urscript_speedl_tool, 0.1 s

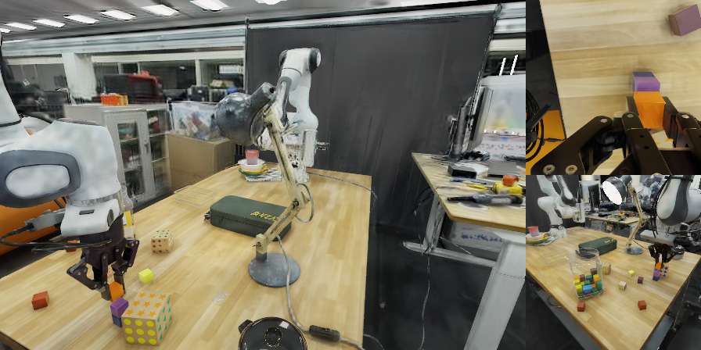R -307 396 446, 0 100 -1, 46 1 89, 25. Camera 490, 1 30 95, 100 -2 0

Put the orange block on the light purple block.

speedl(in_tool([0.000, 0.000, 0.000, 0.00, 0.00, 0.00]), a=5)
rq_move(254)
